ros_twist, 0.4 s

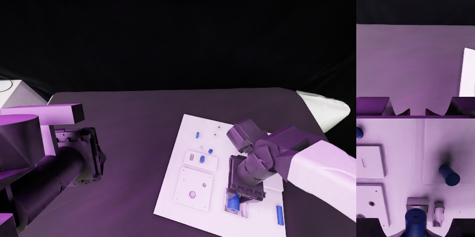R 238 -114 65, -7 5 -100, -32 -95 -3, 29. L 325 231 205, 72 1 -69, 1 -100 -1, 25. Camera 208 49 547, 54 -3 -84, -5 -100 0

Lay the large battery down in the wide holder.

right_twist: {linear: {x: -0.001, y: 0.002, z: -0.001}, angular: {x: 0.00, y: 0.00, z: 0.00}}
right_gripper: {position: 0.000}
left_twist: {linear: {x: 0.000, y: 0.022, z: 0.011}, angular: {x: 0.01, y: 0.03, z: 0.02}}
left_gripper: {position: 0.025}
